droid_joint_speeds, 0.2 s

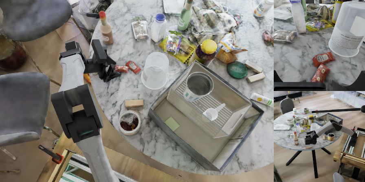R joints 42 146 116 -55 65 81, 457 226 12, 63 -65 -42, -70 -71 4, 60. Camera 143 -5 749, 32 14 -94, 39 -92 0

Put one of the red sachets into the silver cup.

[-0.02, -0.02, -0.07, 0.12, 0.01, -0.09, 0.18]
